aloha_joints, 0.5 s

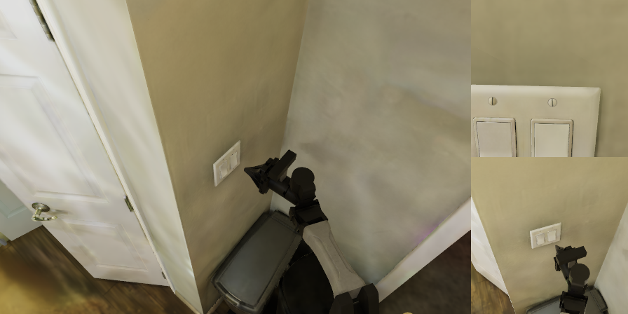R joints -3 118 111 9 -34 0, 616 60 328, 86 51 2, 51 -86 1, 0. Camera 61 311 1188, 57 -22 -79, -36 -93 0
[-0.059, 2.066, 1.934, 0.159, -0.598, 0.005, 0.00]

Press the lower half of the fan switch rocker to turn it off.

[-0.021, 2.183, 2.101, 0.055, -0.526, 0.003, 0.00]
